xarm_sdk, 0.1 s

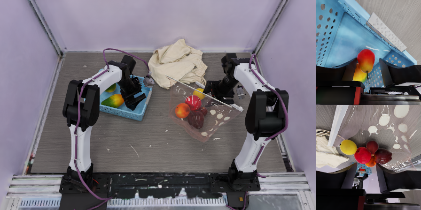R 353 -222 109, 3 21 -98, -100 -8 -5, 65. L 384 137 42, 3 -33 -94, -93 -35 9, 77. Camera -181 16 943, 52 -1 -86, -1 -100 0
right.set_servo_cartesian([353.4, -221.6, 108.5, -177.1, 11.8, -84.8])
right.set_gripper_position(616)
left.set_servo_cartesian([383.7, 136.6, 42.2, 174.3, -18.3, -67.9])
left.set_gripper_position(731)

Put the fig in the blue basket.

right.set_servo_cartesian([346.9, -231.3, 103.5, -179.5, 10.3, -86.9])
left.set_gripper_position(736)
